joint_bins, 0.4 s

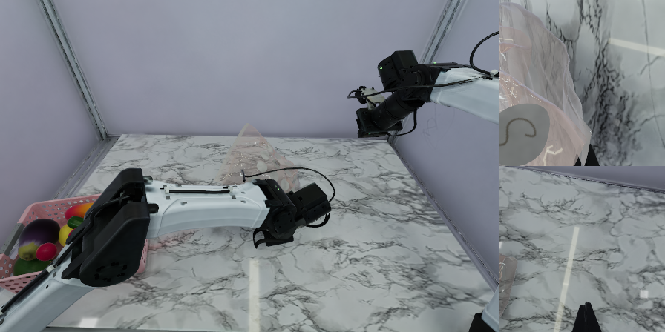R joints 11 111 104 -49 0 0, 490 -313 204, 54 10 -83, 18 -98 0, 0. L joints -66 145 123 -50 -35 18, 314 -66 42, 63 0 -78, -76 -20 -62, 3. Camera -89 2 574, 76 -1 -65, 0 -100 2

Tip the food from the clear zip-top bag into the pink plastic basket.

128 128 128 128 128 128 0 128 128 128 128 128 128 0
